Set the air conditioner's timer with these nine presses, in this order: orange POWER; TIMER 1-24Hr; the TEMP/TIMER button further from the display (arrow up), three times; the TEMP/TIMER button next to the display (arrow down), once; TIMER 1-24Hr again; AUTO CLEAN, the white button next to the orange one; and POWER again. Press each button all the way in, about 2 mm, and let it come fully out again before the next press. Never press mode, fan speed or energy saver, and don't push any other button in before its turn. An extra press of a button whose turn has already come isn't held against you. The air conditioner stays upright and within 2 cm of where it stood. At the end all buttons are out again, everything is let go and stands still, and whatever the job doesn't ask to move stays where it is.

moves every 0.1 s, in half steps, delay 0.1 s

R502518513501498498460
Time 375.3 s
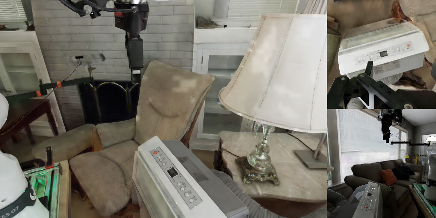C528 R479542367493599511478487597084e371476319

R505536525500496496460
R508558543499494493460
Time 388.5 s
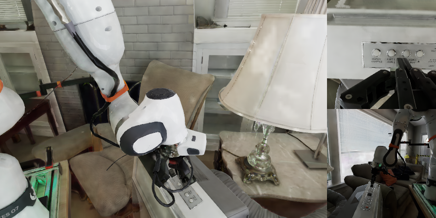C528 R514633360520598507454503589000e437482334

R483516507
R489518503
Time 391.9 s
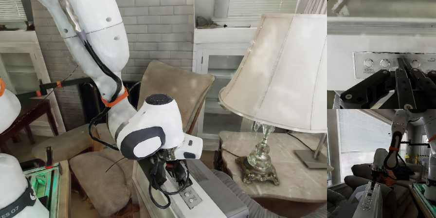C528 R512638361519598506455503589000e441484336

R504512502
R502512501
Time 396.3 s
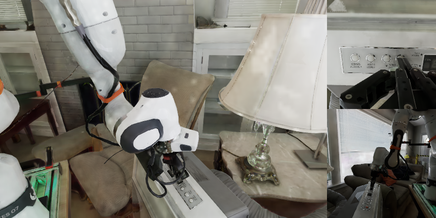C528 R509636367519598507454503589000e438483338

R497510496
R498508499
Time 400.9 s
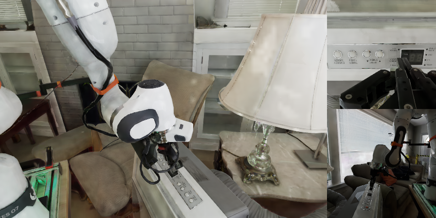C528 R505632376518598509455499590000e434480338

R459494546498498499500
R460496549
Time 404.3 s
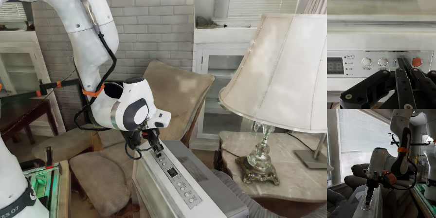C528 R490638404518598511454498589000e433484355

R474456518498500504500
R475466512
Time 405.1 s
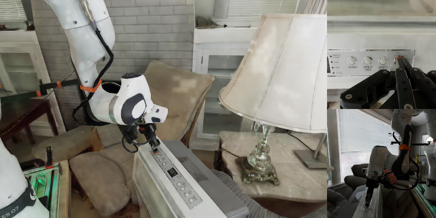C528 R487636409516598512454497589000e432483355

R504510502
R504508500
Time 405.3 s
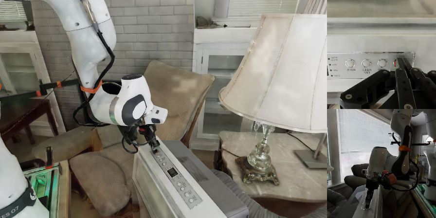C528 R486638409516598511454498589000e432484356

R504508500
R504508500
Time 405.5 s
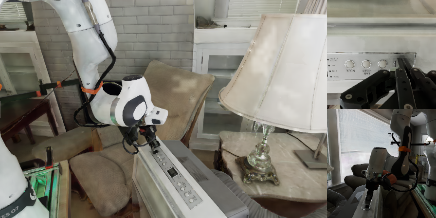C528 R487638409516598511454498589000e433484357

R504510500
R504512502
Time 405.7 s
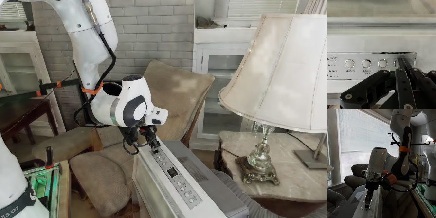C528 R487638409517598511454498589000e433484357

R504516502
R502516501
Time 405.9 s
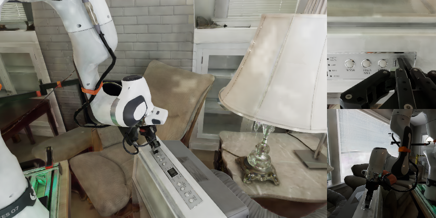C528 R487638409517598511454498589000e433484357

R502516501
R502516501
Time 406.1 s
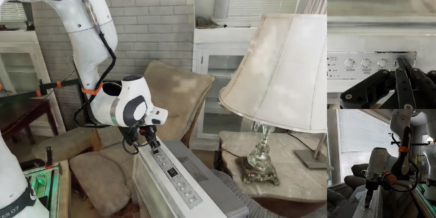C528 R487638409517598511454498589000e433485357

R502516501
R502516501
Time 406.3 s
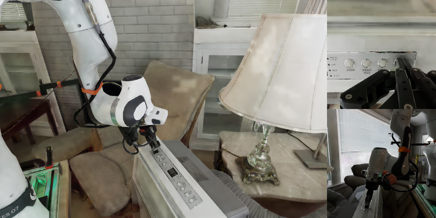C528 R487638409517598511454498589000e433484357

R502516501
R502516501
R502516501
R498492499
R493468496
R488438493
R483408486
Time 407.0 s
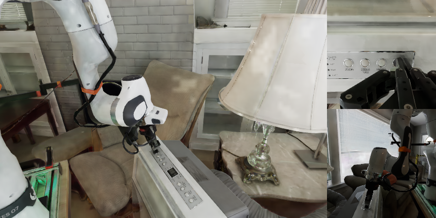C528 R487637410517598512454497589000e432484356

R479388475497498501540
R472380464496498500540
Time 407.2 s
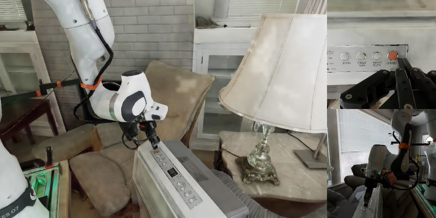C528 R487632412517598513455496589002e430482353

R468392458496496500540
R467406457496496500540
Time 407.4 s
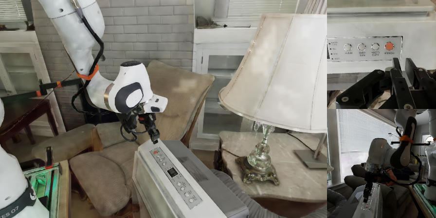C528 R486625412517598514456495589017e423478349

R470432459496496500540
R474452463495496502540
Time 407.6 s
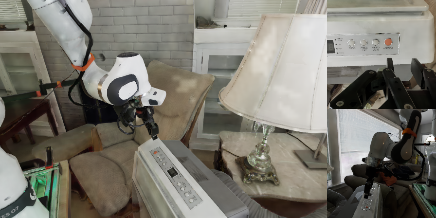C528 R485618411517598514456495589035e417475346

R478472465495496502540
R481484472495496502537
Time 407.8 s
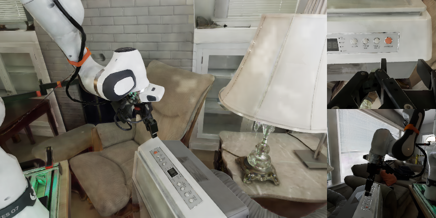C528 R484615410518597514456496589052e413474345

R482490474495496502528
R484492475496496503519
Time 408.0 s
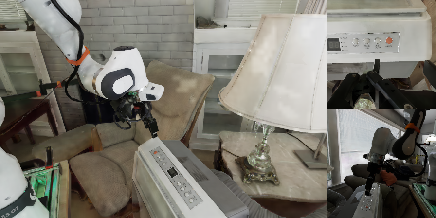C528 R484614410518598513455496589070e412474344

R486492476496496503510
R487492477496496503500
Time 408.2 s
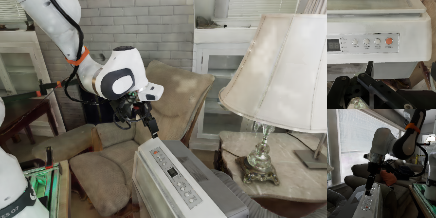C528 R484614410517598513455496589084e411474344

R490492481
R492492485
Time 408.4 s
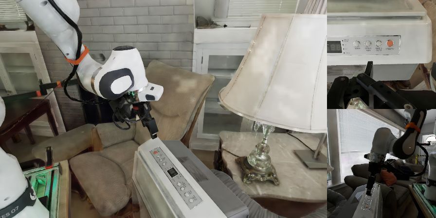C528 R483614408517598513455496589084e410473343

R496496491
hold
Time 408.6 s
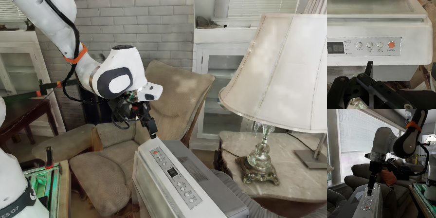C528 R482613407517598512454497589084e409473343

hold
R503502504
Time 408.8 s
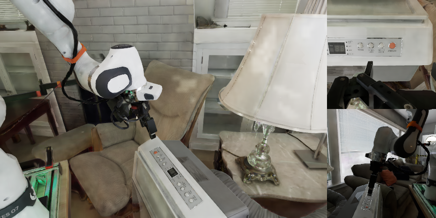C528 R482613407517598512454497589084e408473342

R503502504
R503502504
R503502504
R503502504
R503502504
R503502504
R503502504
R503502504
R503502504
R503502504
R503502504
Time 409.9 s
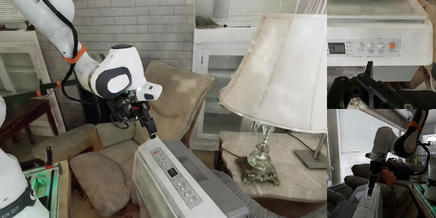C528 R482613407517598512454497589084e408473342

hold
hold
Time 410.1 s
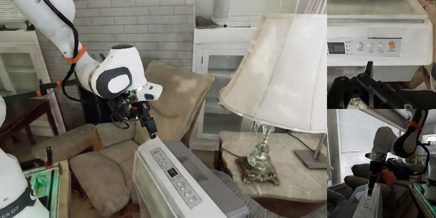C528 R482613407516598512454497589084e408473343

hold
hold
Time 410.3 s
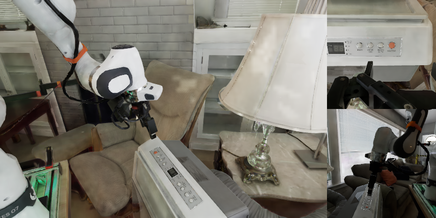C528 R482613407516598512454497589084e409473343

hold
hold
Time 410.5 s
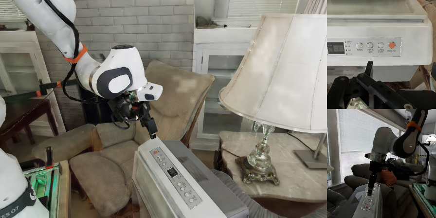C528 R482613407516598512454497589084e409473343

hold
hold
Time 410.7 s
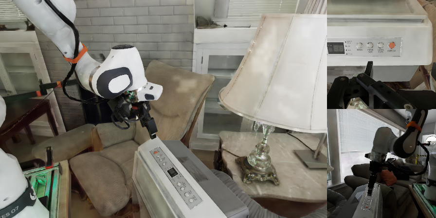C528 R482613407516598512454497589084e409473343

hold
hold
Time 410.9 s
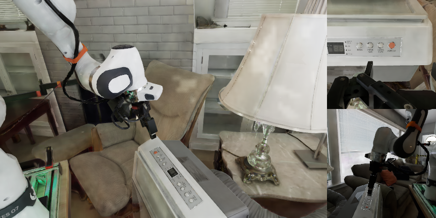C528 R482613407516598512454497589084e409473343

hold
hold
